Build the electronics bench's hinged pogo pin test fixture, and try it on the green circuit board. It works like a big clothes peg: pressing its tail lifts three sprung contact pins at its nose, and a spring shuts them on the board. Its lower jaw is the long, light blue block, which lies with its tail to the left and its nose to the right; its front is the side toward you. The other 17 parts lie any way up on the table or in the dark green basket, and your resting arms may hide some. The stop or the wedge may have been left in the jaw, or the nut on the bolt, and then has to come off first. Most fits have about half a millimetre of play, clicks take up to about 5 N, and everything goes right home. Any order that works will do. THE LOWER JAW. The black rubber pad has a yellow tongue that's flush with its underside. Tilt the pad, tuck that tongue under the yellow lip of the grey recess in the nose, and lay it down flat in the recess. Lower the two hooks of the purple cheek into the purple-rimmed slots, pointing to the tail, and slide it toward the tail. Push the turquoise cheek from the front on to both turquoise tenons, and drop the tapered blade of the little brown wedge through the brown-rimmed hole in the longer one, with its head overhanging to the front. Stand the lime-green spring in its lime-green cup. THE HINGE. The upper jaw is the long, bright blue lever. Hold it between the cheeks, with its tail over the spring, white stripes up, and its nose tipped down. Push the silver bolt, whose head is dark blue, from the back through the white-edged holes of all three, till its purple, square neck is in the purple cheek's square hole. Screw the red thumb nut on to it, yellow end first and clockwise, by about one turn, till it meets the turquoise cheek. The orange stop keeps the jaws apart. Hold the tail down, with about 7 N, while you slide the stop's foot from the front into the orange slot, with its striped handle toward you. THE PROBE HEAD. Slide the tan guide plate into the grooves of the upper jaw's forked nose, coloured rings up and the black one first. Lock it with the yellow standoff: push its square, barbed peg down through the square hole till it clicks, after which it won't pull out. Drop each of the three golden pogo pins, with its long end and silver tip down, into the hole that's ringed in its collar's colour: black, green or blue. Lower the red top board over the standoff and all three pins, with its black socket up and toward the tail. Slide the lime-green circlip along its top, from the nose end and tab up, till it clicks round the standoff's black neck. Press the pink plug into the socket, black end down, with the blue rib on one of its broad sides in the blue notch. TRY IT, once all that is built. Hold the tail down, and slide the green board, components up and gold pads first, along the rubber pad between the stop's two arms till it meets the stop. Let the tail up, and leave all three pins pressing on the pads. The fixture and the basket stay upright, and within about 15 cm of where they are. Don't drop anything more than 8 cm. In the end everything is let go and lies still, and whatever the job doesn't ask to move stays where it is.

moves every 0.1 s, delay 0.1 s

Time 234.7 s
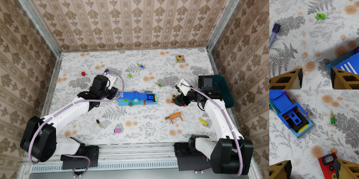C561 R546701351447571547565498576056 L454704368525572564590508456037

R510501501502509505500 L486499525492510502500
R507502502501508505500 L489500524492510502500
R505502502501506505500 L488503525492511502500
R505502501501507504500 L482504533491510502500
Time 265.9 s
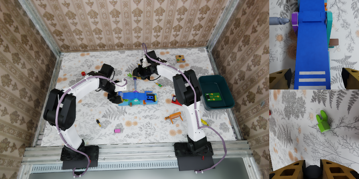C561 R488723397429569516570571502021 L470716358554584502505499400066

L504509505
L504508504
L503504503
L501501502
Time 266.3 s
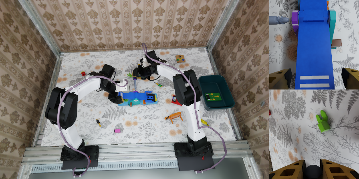C561 R488723397429569516570571502021 L472718359554584502504499400066

hold
hold
hold
L499500500499500501464
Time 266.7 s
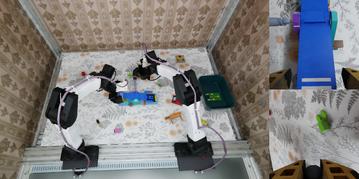C561 R488723397429569516570571502021 L472718359554584502504500400066

L499500500499500501464
L500500500500500500480
L500499500500500500487
L499500499499500500487
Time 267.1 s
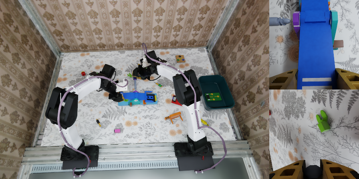C561 R488722397429569516570571502021 L472718359554584502504500400043

L499500499499500500487
L500500499
L500499500
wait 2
L500499501
L499499501501499499490
L497499501
L496498500
L497499499
L497499499
L497499499
L497499499
L497499499
L497499498
L497499498
L498499498
L498498499
L499497500
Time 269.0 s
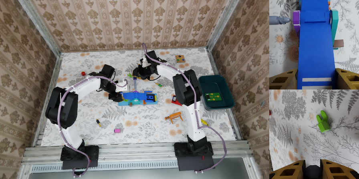C561 R488722397429569516570571502021 L471719359555583502505499400043

L499497500
L499497500
hold
hold
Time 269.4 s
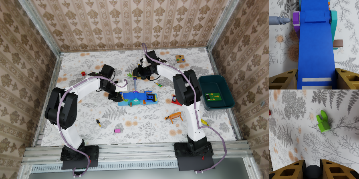C561 R488722397429569516570571502021 L471718359555583502505500400043

hold
hold
hold
L500498500
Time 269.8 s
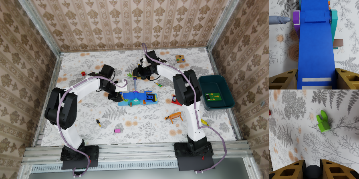C561 R488722397429569516570571502021 L471718359555584503505500400043

hold
hold
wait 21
R499500500501500501506
hold
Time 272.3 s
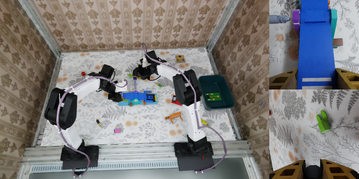C561 R488722397429569516570571502021 L471718359554584503505500400043

R499500499
R499501498
R500502496
R501504494499501500500
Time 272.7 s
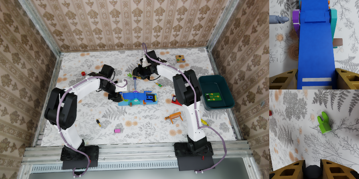C561 R487723397429568517570572503021 L471718359554584503505500400043

R501503494
R500500496
R499498497
R499498497
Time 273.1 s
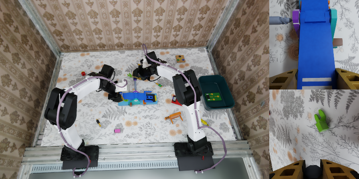C561 R488724396429569516570572501021 L471718359554584503505500400043

R499497496
R499495497
R498493497
R499491498
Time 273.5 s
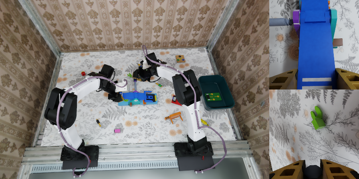C561 R488726395430569515570571500021 L471718359554584503505500400043

R499489498503500501500
R499490497503500501500
R500491496
R500493494
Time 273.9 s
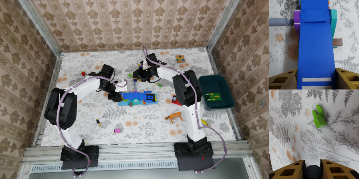C561 R488725395429568517569572502021 L471718359554584502505500400043

R500494494
R500494494
R499495494
R498495494
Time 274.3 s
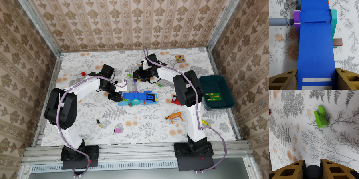C561 R488724395428567518569572503021 L471718359554584502505500400043

R498495493
R498496493
R498496492
R498497492
R499498491
R500498491497499499500
R500498491497499499500
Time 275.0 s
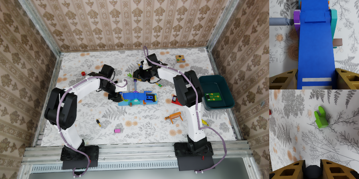C561 R488724395428567519569573503021 L471718359554584502505500400043

R501497491497499499500
R500497490497499499500
R500497489497499499500
R499497488497499499500
R498498488497499499500
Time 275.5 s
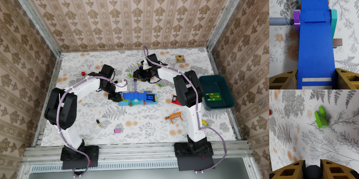C561 R488724395428567520569573503021 L471718359554584502505500400043

R498498488496499499500
R498499488496498499500
R498499488496498499500
R498499488496498499500
R498499488496498499500
R498499488496498499500
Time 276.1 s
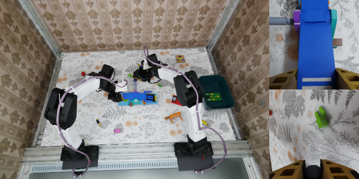C561 R488723394428567519569572503021 L471718359554584502505500400043

R499501491497499499500
R501501496
R502501499
R502499504
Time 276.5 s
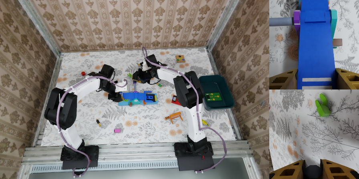C561 R487724390429569515570572501021 L471718359555584502505500400043

R502499505
R502499505
R502498505
R501499504
R501499504
R500499503
R500499503
R499499503
R499499503
R499499503
R499499503
R500499503
R500499502
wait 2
R501499501
R502499500
R501499499
R501498499
R501498499
R500498499
R500498498
R499499498
R500499498
R501500498
R503501497
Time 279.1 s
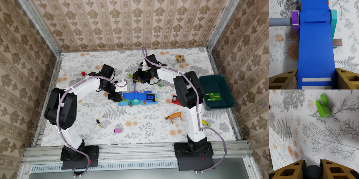C561 R487723391429568516569572502021 L471718359555584502505500400043

R504501497
R504501497
R504500497
R502500495
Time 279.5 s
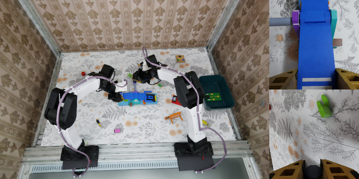C561 R487723391428568517569572503021 L471718359555584502505500400043

R502500495
R501500494
R501501494
R501500494
R502501495
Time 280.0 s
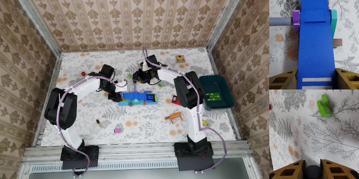C561 R487723391428567517569572503021 L471718359555584502505500400043

R503501495
R503501495
R503501495
R503502496
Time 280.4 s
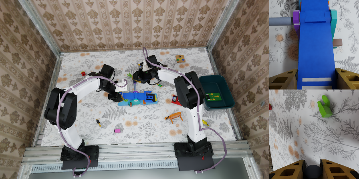C561 R487723391428567518569572503021 L471718359555584502505500400043

R502502496
R502502496
R501502496
R501502496
R501502496
R501502496
R501501496
R501501497
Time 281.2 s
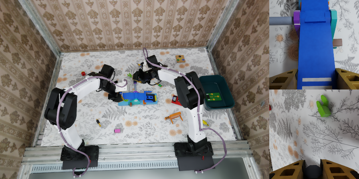C561 R488723390429568518569572502021 L471718359555584502505500400043

R500501498
hold
hold
R499499499501500501508
R499498497
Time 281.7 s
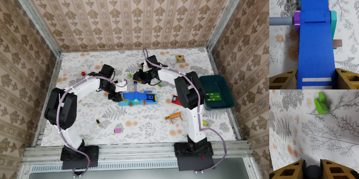C561 R488723389429569517570572501021 L471718359555583502505500400043

R499499495
R498498495
R497499495
R496499495503499501500
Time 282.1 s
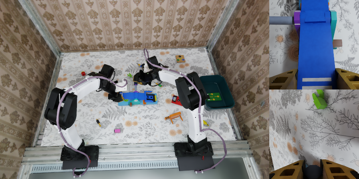C561 R489723387429569516570572499021 L471718359555583502505500400043

R495499496503499501500
R495500497504499501500
R495500496504499501500
R495500495503499500500
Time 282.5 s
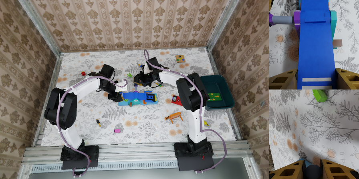C561 R489723384429569516569572500021 L471718359555583502505500400043

R495501495
R497502497
R497501499
R496500501503500500500
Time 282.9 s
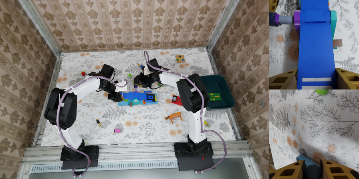C561 R489723382429569515569572500021 L471718359555584502504500400043

R495500503503500500500
R495500503504500500500
R495500502504500500500
R494501502504500500500
R495502502503500500500
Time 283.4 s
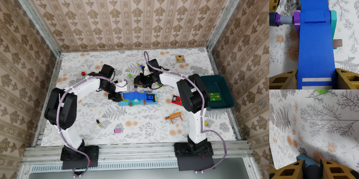C561 R489723382429568515569572500021 L471718359555584502504500400043

R495503501503500500500
R496503500
R497503500
R498502500
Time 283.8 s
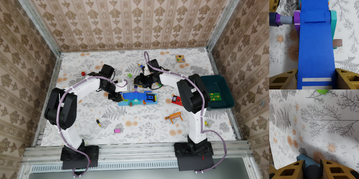C561 R489722382428568516569573500021 L471718359555584502504500400043

R498501500
R497502499
R496502499
R496502498
R496502497
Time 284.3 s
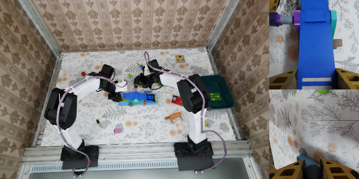C561 R489722382428568516569573500021 L471718359555584502504500400043

R496502497
R496502497
R496502497
R496502497
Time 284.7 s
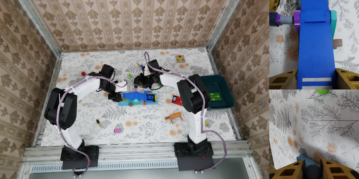C561 R489722382428568517569573500021 L471718359555584502504500400043

R496502497
R496502497
R496502497
R496502497
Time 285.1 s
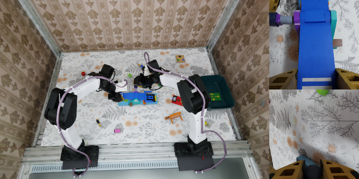C561 R489722382429568518569572501021 L471718359555584502504500400043

R497502498
R497502498
R497502498
R498502498
R498502498
R498502498
R498501498
R498501498
R500503498497498500500
R501504497495497499500
R500503503496497499500
R498501509497496500500
R499501509498497501500
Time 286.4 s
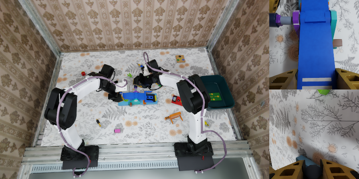C561 R489723381430569516571571502021 L471718359555584502505500400043

R500501508
R501500509
R502500508
R503501507
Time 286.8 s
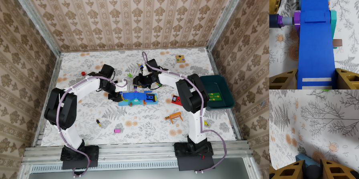C561 R488723381429570514570571503021 L471718359555584503505500400043

R503500507
R502499507
R501499507
R500499507
R500499506
R499500506
R500501505
R500502504
R502502504
R503503503
R504501504
R505500504
R504500503
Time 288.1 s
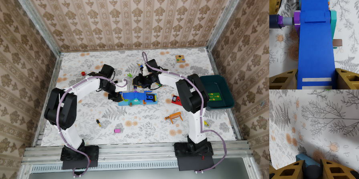C561 R488723381429569514570571503021 L471718359555584503505500400043

R503500502
R503500501
R502500501
R502500501
R502500501
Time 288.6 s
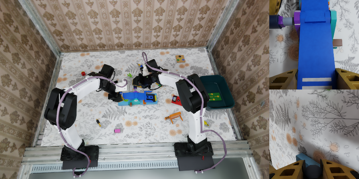C561 R488723381429569514570572504021 L471718359555584503505500400043

R503500501
R503500501
R503500501
R503500501
R503500501
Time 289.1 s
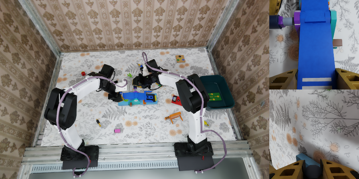C561 R488723381428568514569572504021 L471718359555584503505500400043

R503500501
R502500502
R502500504
R502500506500502500500
R502500508
R502500508
R502499508
R502499506
R502499505
R502499502
R503500500
R502499499
R502499500
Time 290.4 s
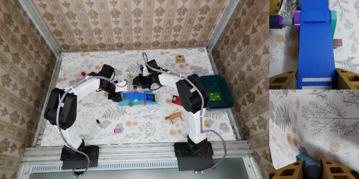C561 R488723380428568515569572502021 L471718359555584503505500400043

R501498500
hold
R500499500
R500499500
R500500499
R500501498
R501501498
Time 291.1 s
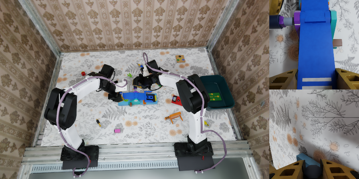C561 R488723380428568515569573502021 L471718359555584503505500400043

R502501498
R503500498
R503499499
R502499499
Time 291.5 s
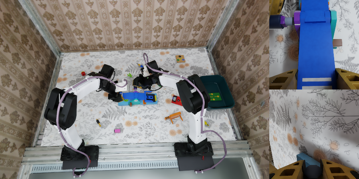C561 R488723380428567515568573502021 L471718359555584503505500400043

R501499499
R501499498
R501500497
R501500498
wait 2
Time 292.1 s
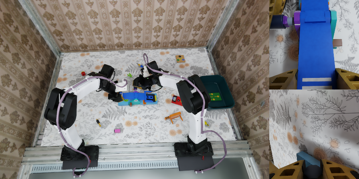C561 R488723379428567515568573502021 L471718359555584503505500400043

hold
L500501500500500500514
L500500500500500500513
L500500500500500500511
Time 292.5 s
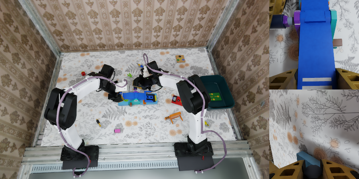C561 R488723378428568514568573502021 L471718359554584503505500400055

R502499502
R502499502 L497493497499500499500
R502499502 L492488494497501500500
R501499502 L489481497499501499500
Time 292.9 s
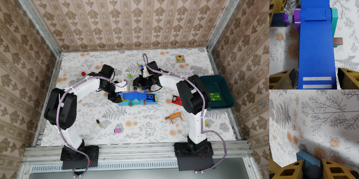C561 R488723378428568514569572502021 L470718359554584503506500400055

R501500502 L489473500501501498500
R501499502 L495473502503502497500
R501499502 L501473502505502497500
R501499502 L504475500504503497500
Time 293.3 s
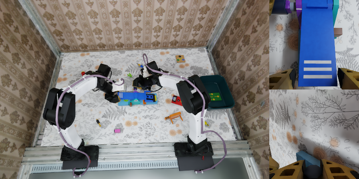C561 R488723378428568515569572502021 L466717359552585501507497400055

R501500502 L505477500504503497500
R501500502 L505478500504503497500
L505479501504502496500
L505481501504502497500
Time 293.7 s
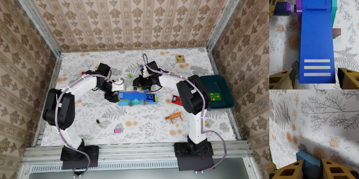C561 R488723378428568515569572502021 L466715359553585502506499400055

L505487500502502497500
L504494498
L502500498
L501501498
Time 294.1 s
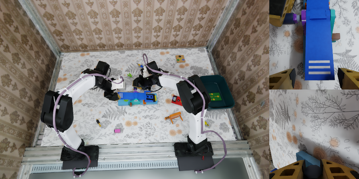C561 R488723378428568515569572502021 L466711359555584504505501400055

hold
hold
hold
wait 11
R499499500500500500514
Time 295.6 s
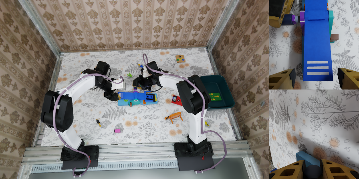C561 R488723378428568515569572502021 L467711359555583503505501400055

R499499500500500501512
R499498501500500501506
R498497502
R500500491494495501500
